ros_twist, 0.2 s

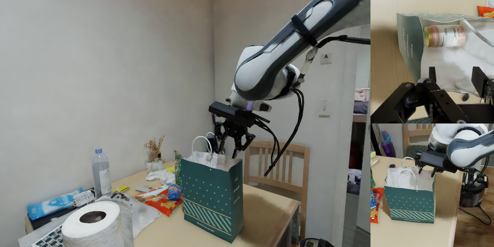R 591 -2 306, 31 4 -95, 92 26 30, 50. Camera 175 479 506, 80 -58 -15, -59 -80 -4

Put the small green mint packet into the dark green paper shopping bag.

twist: {linear: {x: -0.009, y: -0.021, z: 0.104}, angular: {x: 0.11, y: 0.66, z: 0.04}}
gripper: {position: 0.050}
